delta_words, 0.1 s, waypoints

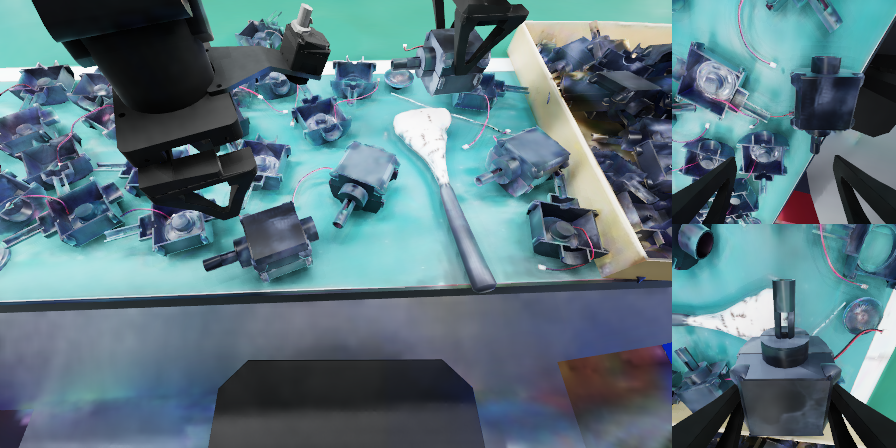R 144 203 361, -1 100 -1, -15 1 99, 59. L -104 206 171, 0 100 1, 39 1 -92, 76. Base. Camera 316, 0 86 51, 100 0 0

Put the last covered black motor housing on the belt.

R right 11 away 39 tipaway 0 close 41 L right 17 down 3 near 10 cw 2 tipright 1 open 1 B500500500
